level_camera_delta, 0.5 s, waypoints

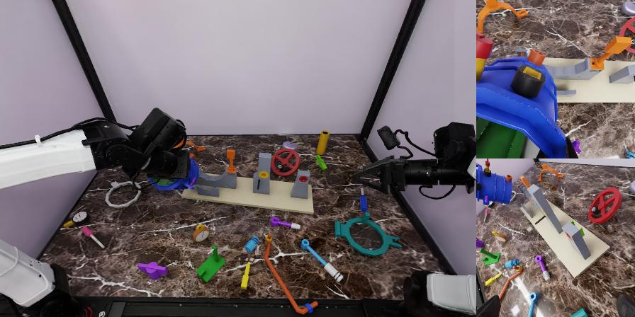R 312 420 430, -76 46 47, 64 38 67, 95. L -157 427 467, 22 75 63, 98 -14 -16, 13. Camera 634, -1 65 76, 100 2 0

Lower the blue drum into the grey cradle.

R500500499500499500500 L543466538551490472487
